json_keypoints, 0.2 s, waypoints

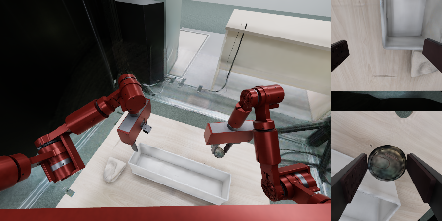R 416 -226 126, 0 1 -100, 7 -100 -1, 48. L 462 103 146, 0 0 -100, -93 37 0, 94. Base. Camera 111 3 727, 66 -1 -75, -1 -100 0
{"right": {"points": [415.7, -226.7, 245.9, 413.4, -191.9, 126.1, 418.3, -259.7, 125.6]}, "left": {"points": [461.6, 102.8, 265.7, 409.3, 123.8, 145.5, 515.0, 81.9, 146.0]}, "base": [0.0, 0.0, 0.000]}

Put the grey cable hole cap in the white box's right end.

{"right": {"points": [407.4, -225.7, 250.7, 407.4, -212.8, 130.8, 409.1, -237.1, 130.6]}, "left": {"points": [461.6, 102.7, 265.7, 409.1, 123.7, 145.4, 515.1, 81.7, 145.9]}, "base": [-0.1, 0.1, 0.000]}
